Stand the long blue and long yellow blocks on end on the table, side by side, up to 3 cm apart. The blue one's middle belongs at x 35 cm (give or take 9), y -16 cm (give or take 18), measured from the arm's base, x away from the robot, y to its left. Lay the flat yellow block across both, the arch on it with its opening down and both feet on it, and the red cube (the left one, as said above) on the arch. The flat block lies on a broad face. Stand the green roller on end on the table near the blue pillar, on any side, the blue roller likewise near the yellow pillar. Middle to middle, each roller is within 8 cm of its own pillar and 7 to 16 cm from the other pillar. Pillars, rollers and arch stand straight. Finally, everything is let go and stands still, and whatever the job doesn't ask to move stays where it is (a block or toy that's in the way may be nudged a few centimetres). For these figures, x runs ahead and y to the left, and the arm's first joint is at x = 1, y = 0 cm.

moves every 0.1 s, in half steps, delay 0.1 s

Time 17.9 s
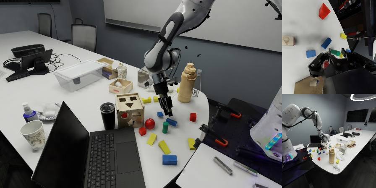C533 R540635409534581452503448414050e573483399

R495524528544556447500
R497526528546554449500
R497528528547554454500
R496528524546548461500
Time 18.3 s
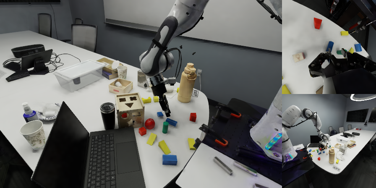C533 R541637412541582460471470409050e567485394

R494528521543542467500
R493528517537536474500
R491528517534530480500
R490522512523520488500
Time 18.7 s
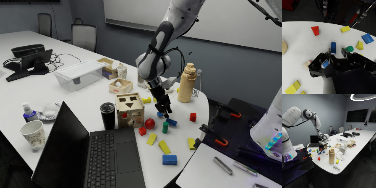C533 R542639414547582467450493413050e562486390

R490518510513510494500
R490514508506504499500
R490512510
R490512508
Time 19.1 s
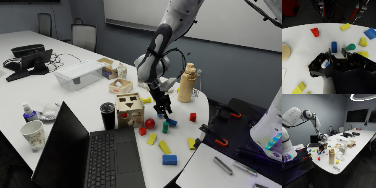C533 R542640414547582469447499415050e560487388

R491512506
R491512504
R493508503
R494506501
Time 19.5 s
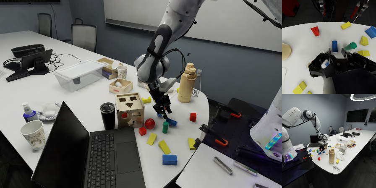C533 R541641415547583470447500415050e560488388

R496502499
hold
hold
hold
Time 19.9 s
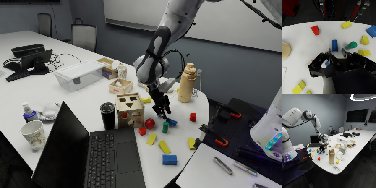C533 R540642415547583470447500415050e559489388

R501498496
R501498496
R501498496
R501498496
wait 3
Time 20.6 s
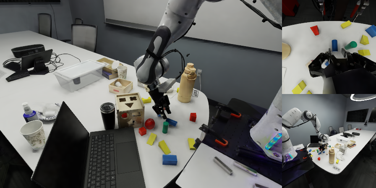C533 R540642415547583470446500416050e559489388

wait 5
R512520492
R521542487
R525554484
R525560484
R516544491
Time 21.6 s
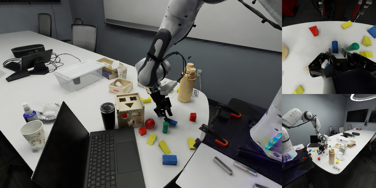C533 R544648413548582470446500416050e559491389

R507528497
R498514502
R495508503
R493506503
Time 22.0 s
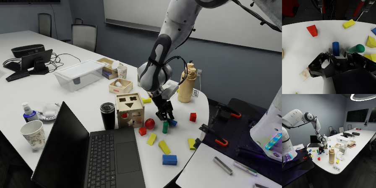C533 R545649412548582470446500416050e558493389

R495506503
R496506501
R498504500
R498504500
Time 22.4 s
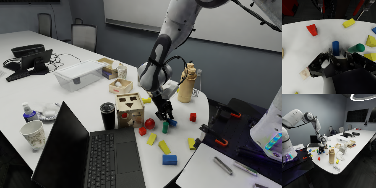C533 R545650412547583470447500415050e558493389

hold
hold
hold
hold
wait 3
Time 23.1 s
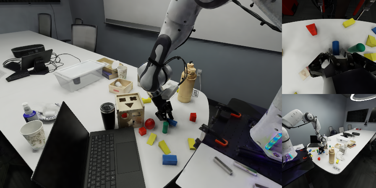C533 R545650412547583470447499415050e558493389

hold
R500500500500502500460
R500500500500502500460
R502500500500502500460
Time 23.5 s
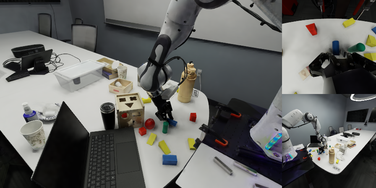C533 R544650412547583470446499416038e558493389

R502500500500500498462
R500500500500500498470
R500500500500500498470
R500500500500500498470
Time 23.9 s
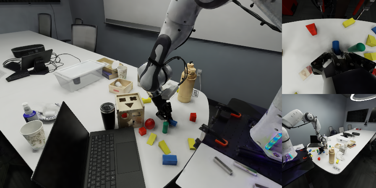C533 R544650413547583469446499416030e559492389

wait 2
R502500500
R502500498
R502480498
R502462498
R506432501
R509402504
R525380509505508495490
R544370514510516492490
R553390510520536481490
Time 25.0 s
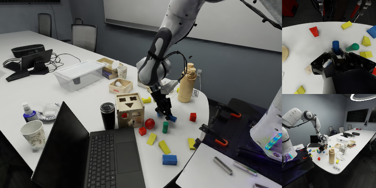C533 R544640415547583468444500417030e561487388

R554412504529552473490
R549438497535564466490
R542456493537568462490
R536466492539570462490
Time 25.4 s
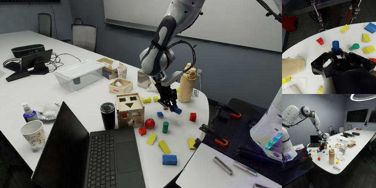C533 R551631418550580466423524441030e562481385

R531470495540570460490
R531474497542570461490
R528480501542570459490
R526486503542570459490
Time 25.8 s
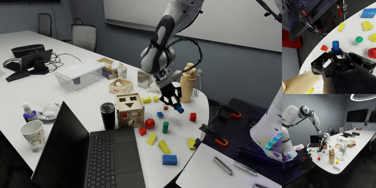C533 R555628418553577464415547477030e560481383

R524490504542570457490
R523494508542568457490
R521496508543568455490
R521498510545566455490
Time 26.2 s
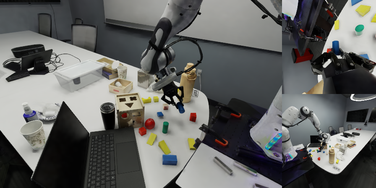C533 R557628419555574461423563511030e558484381

R519498509545566455490
R519500509545564453490
R519500509545564453490
R517504509545564453490
